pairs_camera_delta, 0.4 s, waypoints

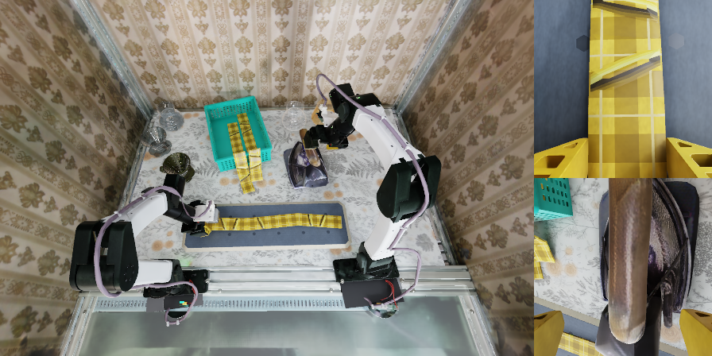R 177 -108 846, -31 31 90, 94 -3 34, 75. L -205 160 870, 51 43 74, 1 86 -51, 44. Camera 852, -3 -50 -87

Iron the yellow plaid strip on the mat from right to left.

R: position x=-8 y=+15 z=+39 rotation rx=-0.2 ry=+1.5 rz=+0.9 grip=-1 | L: rotation rx=+0.1 ry=+0.0 rz=+0.0 grip=-44
